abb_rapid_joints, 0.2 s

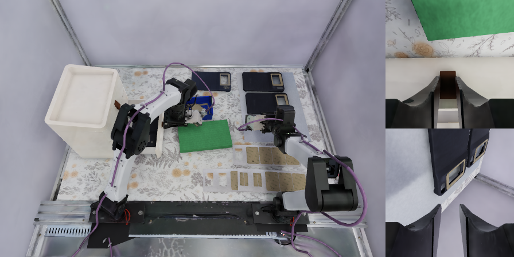R joints 2 79 33 9 0 -90, 380 -329 100, 81 2 -59, 59 2 81, 26. L joints -32 128 107 -74 -5 58, 362 135 55, 0 14 -99, -100 1 1, 20. Camera -182 7 951, 51 2 -86, 1 -100 -1
T_ROB_R: MoveAbsJ [1.8,78.7,33.4,8.6,0.3,-89.9], vmax, fine, tool0;
T_ROB_R: g_MoveTo 26.2;
T_ROB_L: MoveAbsJ [-32.1,128.5,107.3,-73.6,-4.6,58.3], vmax, fine, tool0;
T_ROB_L: g_MoveTo 20.4;

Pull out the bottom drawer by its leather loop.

T_ROB_R: MoveAbsJ [1.8,78.7,33.4,8.6,0.3,-89.8], vmax, fine, tool0;
T_ROB_R: g_MoveTo 26.3;
T_ROB_L: g_MoveTo 0.0;
